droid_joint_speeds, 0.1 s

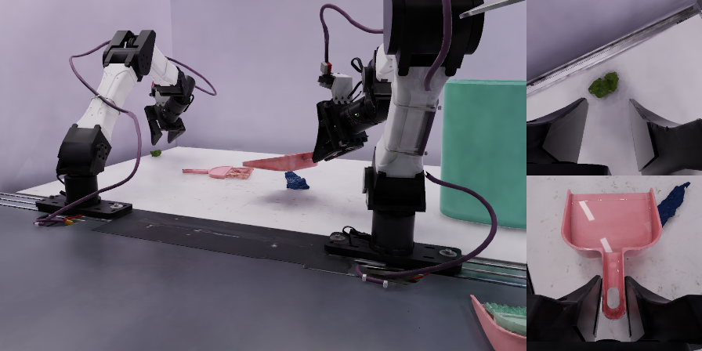R joints 15 52 25 -13 -45 -29, 206 -137 114, 35 82 -46, 91 -40 -3, 25. L joints 10 137 111 -25 -41 -40, 551 493 60, 35 73 -59, 90 -43 0, 50. Camera -676 -364 280, 90 37 -23, 38 -93 0

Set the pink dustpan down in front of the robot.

[0.33, 0.67, -0.24, 0.69, 0.05, -0.06, 1.00, 0.00, -0.02, -0.03, 0.03, 0.01, 0.00, 0.41]
